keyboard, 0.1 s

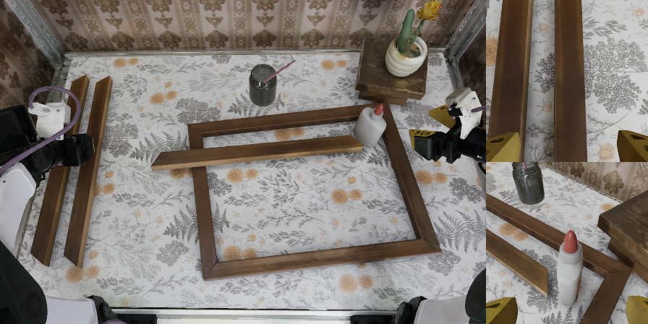R 353 661 393, -59 44 68, 75 0 66, 62. L -413 732 396, -2 78 62, 100 1 2, 54. Camera 855, -3 90 43, 100 3 0

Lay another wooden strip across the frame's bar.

L> a2 f17 w6 i2 j1
